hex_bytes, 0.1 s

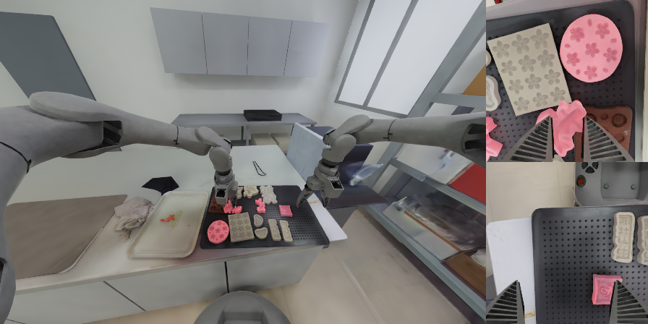R 342 520 444, 0 100 0, -100 0 -2, 118. L -58 555 464, 4 99 13, -100 3 9, 39. Base. Camera 644, 1 54 84, 100 -3 0

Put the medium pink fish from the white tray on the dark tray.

80080080080080080000C79B6818327BE80F62BB7B8017FF7FB
